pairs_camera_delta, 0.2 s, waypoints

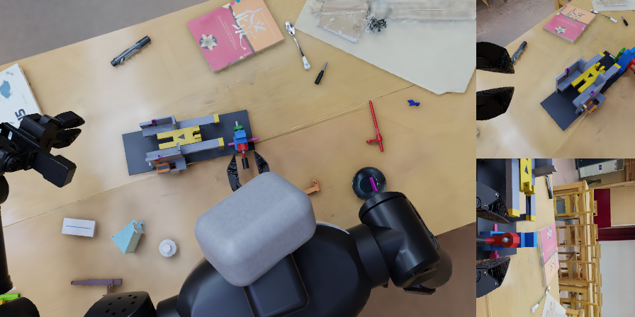R 18 -4 1324, -19 -90 40, 98 -19 4, 48. L -361 -73 1165, 34 -22 92, -44 82 36, 18. Camera 1403, 0 -16 -99

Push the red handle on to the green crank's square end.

R: position x=+2 y=+8 z=+0 rotation rx=-0.3 ry=+0.1 rz=-0.1 grip=+1 | L: position x=+1 y=+0 z=+0 rotation rx=+0.1 ry=+0.2 rz=+0.1 grip=+2
